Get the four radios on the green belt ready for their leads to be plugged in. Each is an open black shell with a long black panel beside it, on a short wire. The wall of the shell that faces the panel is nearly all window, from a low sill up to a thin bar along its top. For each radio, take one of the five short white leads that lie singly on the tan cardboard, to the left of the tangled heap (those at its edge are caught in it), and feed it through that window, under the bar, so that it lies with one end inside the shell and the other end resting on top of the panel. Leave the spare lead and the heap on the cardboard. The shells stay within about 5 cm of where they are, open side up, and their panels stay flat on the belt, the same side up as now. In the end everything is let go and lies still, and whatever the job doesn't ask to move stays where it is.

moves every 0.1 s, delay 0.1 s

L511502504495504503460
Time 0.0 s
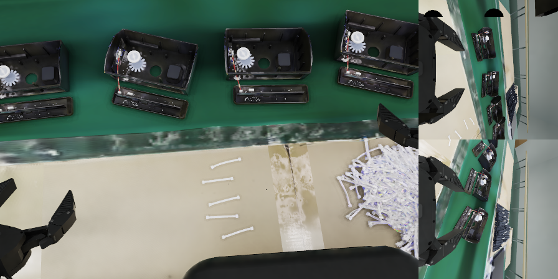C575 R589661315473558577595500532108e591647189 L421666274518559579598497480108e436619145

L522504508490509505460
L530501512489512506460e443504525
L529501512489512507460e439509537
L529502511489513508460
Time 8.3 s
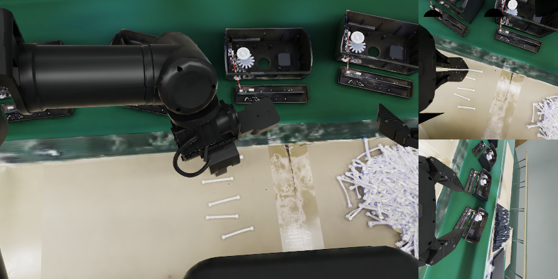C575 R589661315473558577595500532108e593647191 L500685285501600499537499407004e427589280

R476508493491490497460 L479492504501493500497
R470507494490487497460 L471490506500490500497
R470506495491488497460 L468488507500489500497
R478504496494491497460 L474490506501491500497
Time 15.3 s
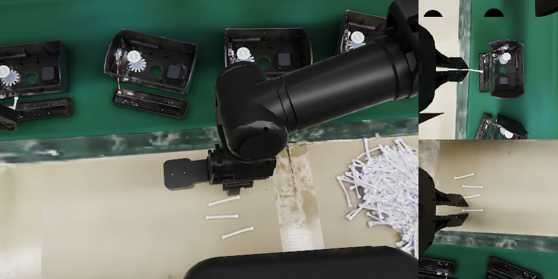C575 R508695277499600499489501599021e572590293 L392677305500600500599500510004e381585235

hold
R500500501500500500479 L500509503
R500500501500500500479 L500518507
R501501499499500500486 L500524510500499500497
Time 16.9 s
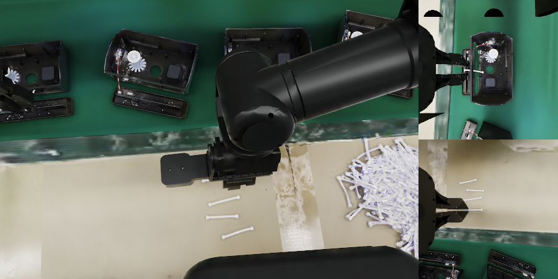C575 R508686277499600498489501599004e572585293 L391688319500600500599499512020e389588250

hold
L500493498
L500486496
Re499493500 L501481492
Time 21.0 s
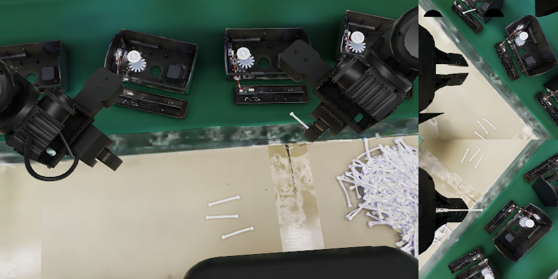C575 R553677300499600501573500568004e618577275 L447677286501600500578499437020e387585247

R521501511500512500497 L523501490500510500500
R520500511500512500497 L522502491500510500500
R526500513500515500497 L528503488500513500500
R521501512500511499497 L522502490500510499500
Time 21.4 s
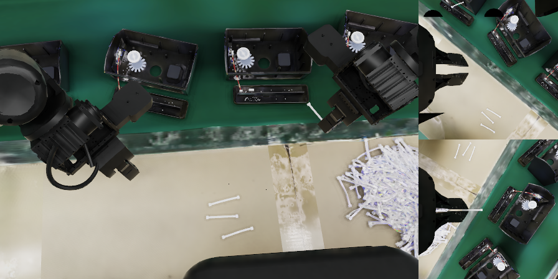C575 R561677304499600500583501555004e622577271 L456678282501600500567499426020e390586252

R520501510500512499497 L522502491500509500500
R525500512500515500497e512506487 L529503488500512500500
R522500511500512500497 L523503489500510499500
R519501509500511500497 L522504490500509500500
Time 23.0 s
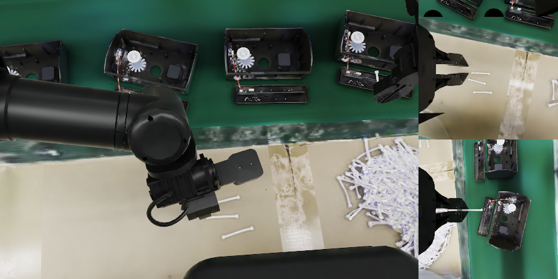C575 R590677319500600501600500499004e631580260 L493687266501600500529499404020e420592277

R512501505500506500497 L509505496
R510501503499505500497 L507504497499501500500
R508500502499504500497 L506504498
R507500502500503499497 L506503498
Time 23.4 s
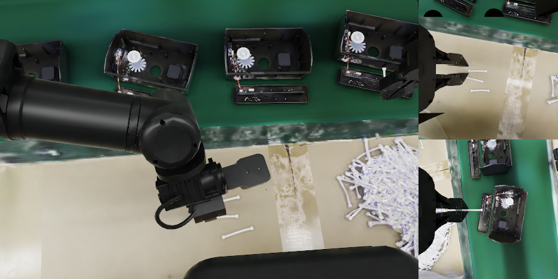C575 R594677321500600501600500492004e632580260 L495689264501600499527499404020e423593278

R506501502500503499497 L506503498500501500500
R506501502500503500497 L505503498
R507501502499504500497e501506498 L505503498
R505501501 L504502499
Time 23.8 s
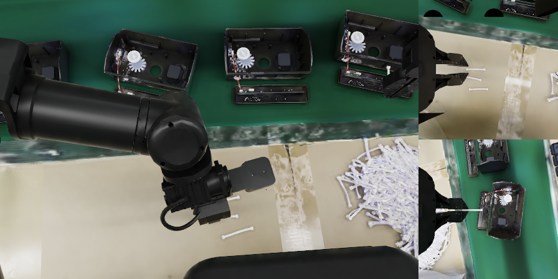C575 R596677323501600501599500487004e632580260 L498690264501600500526499403020e425594279

R502501499 L502501500
R501501498
hold
hold
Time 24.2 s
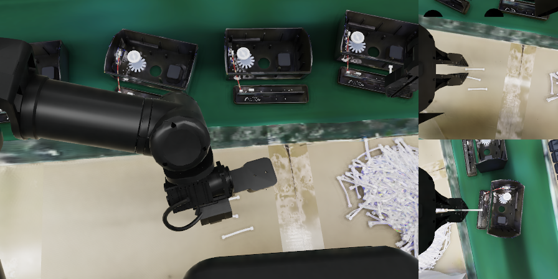C575 R596678322500600501599500486004e631582260 L498690264501600499526499403020e426595279

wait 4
R497509503501502500497 L500503500500501500500
R494518506501505500497 L500505501
R493524509500506500497 L500506501
R495525512499506500497 L500506502500501501500
R500518517499503500497 L500507501
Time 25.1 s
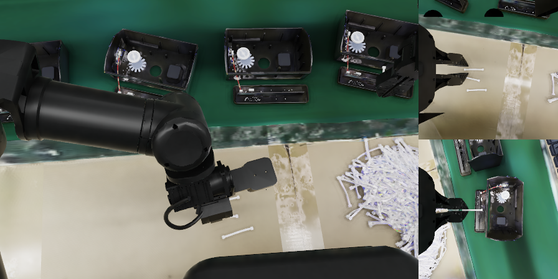C575 R594685327500600502598500478004e629584263 L498692264501600499525499403020e426596279

R503511521 L499507500
R506506523 L499506499
R506505522 L499505499
R504503513500501499518 L499503499500500500479
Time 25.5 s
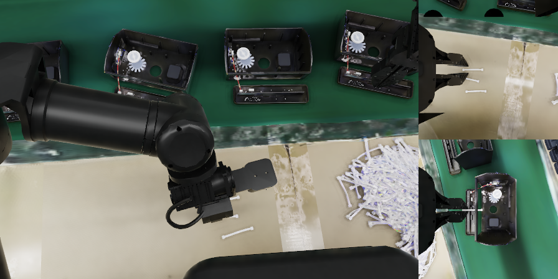C575 R596688335500600501597501477004e624585269 L498694264501600500524499403020e427597279

R501502504500500499518e498505501 L499502499500500500479
R500501499500500500515 L498502500500500500486
R500501499500500501506 L498502502
L498502502
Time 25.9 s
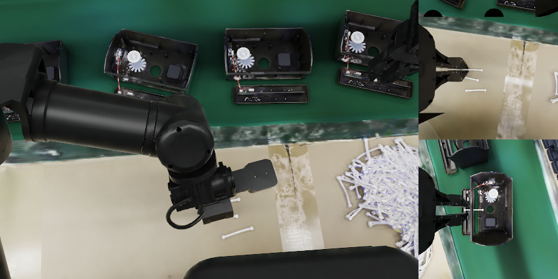C575 R596689336500600501597500477020e622586271 L499694264501600499524498403003e427597279

L498502502
L498502502
L498502502
R499492499 L498498502
R499485497 L498493502
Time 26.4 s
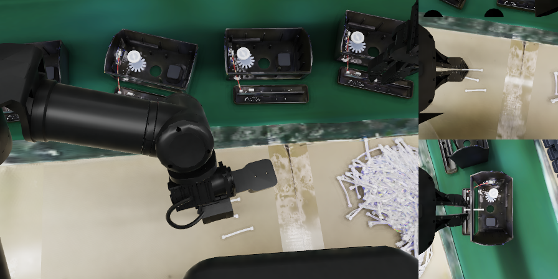C575 R596689336500600501597500477021e623586270 L499694264501600499524498403004e427597279

R497478489 L498480501
R495475482 L499469502
R495481486 L500479504
R496489493 L499493504
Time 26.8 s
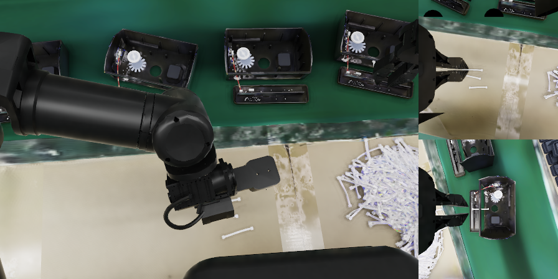C575 R595681331500600501597500477021e627584266 L499687264501600498525498403004e427592280

R498494495 L498499501
R498495496
R498495497
R499495497
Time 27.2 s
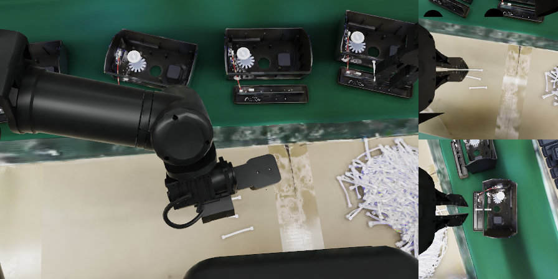C575 R595679329500600501597500477021e629583264 L499686264501600499525499403004e426591280

R499495497
R499496497
R499497499
hold
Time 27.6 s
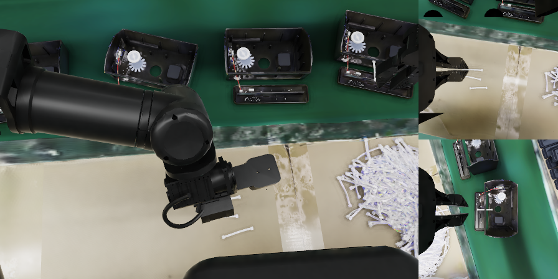C575 R594677327500600501597500477021e630583262 L498686264501600499524499403004e426591280

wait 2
R489498491500493500500 L496498505500497501497
R478498482500487500500 L491495509500493501497
R472498477500483500500 L488493515501490500497
R472498476501482500500 L487493516501490500497
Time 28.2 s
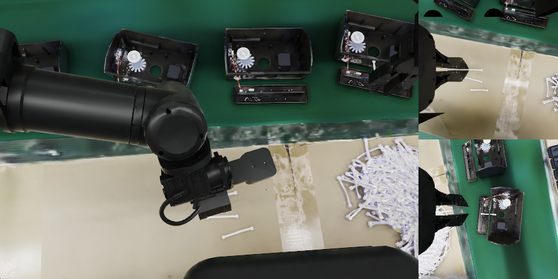C575 R587677322500600501600500492021e630582262 L495684268500600500532500405004e423589279

R480499484500488500500 L492495510500494500497
R480499484500488500500 L492495511500493500497
R476499480500484500500 L489494513499490499497
R480499483500488501500 L491496512500493500497
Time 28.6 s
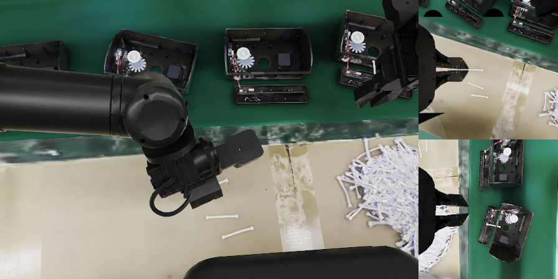C575 R580676315500600501600500509021e630582262 L491682271500600500541500409004e418587277

R480499484500488501500 L491495512500493500497
R476500480500484500500 L489493514500490500497
R481500485500488500500 L491496512500492500497
R481501485500488500500e496507504 L491497512500493500497
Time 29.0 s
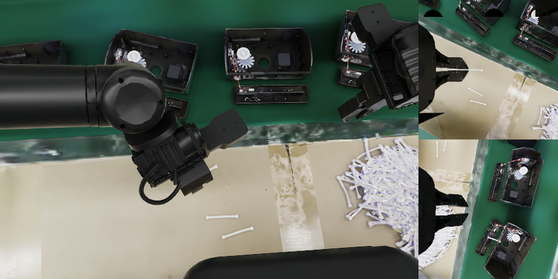C575 R571676308499600501595500530021e629583264 L487679277500600500551500414004e412585274

R477502480500484500500e494508507 L488495514500490500497
R471503474499480501500 L485495518500488500497
R472502475499480500500 L485496519500489500497
R473502476500480500500 L485497519500488500497
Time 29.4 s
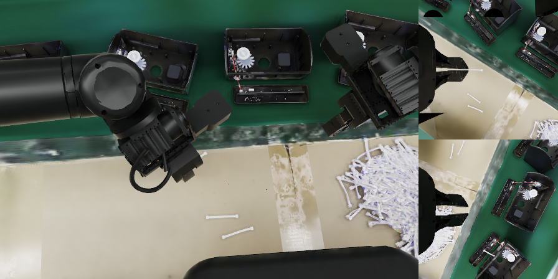C575 R562676301499600501587500549021e626584267 L482678282500600499561500421004e409584271

R473503476500480500500 L486497518500488500497e488502491
R473504476499481500500 L485498518500488500497e488504491
R473504476499481500500 L486499517500489499497
R474503476500480500500 L485499517500489499497
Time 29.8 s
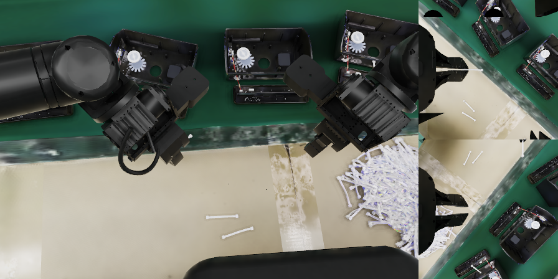C575 R550678291499600501568500573021e619585273 L475677290500600500574500433004e404584267

R474503476500480500500 L486499517500488500497
R473504476499480500500 L486500518500488500497
R473504476499480500500e476512516 L485501518500488500497
R473505475499480500500e474513515 L485501518500488500497
